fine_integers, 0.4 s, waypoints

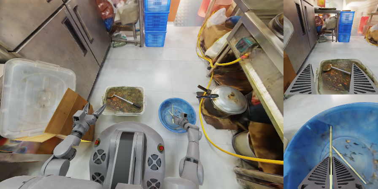R 473 -413 112, 56 22 -80, -2 -96 -28, 6. L 401 244 528, 92 -3 -40, -3 -100 1, 119. Camera 125 -138 1208, 48 7 -87, 7 -100 -4
47254,-41344,11197,-27458,1419,-8388,630,40109,24356,52773,26097,-319,17071,11877

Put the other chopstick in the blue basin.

46342,-43202,7187,-28167,3107,-8377,222,40109,24356,52773,26097,-319,17071,11877
